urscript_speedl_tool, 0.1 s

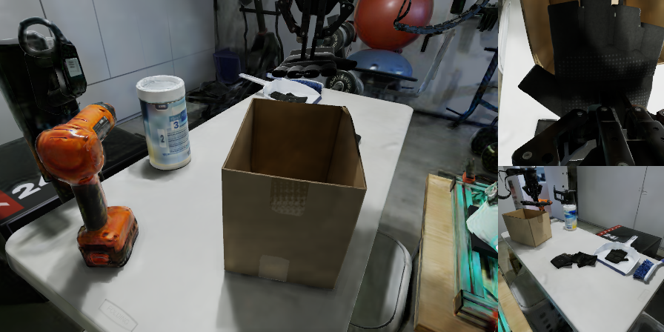R 115 122 570, -1 100 2, -96 -1 28, 13. Camera 434, 2 56 83, 100 -3 0

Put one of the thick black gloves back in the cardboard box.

speedl(in_tool([0.236, -0.016, 0.080, 0.01, 0.01, 0.04]), a=5)
rq_move(255)
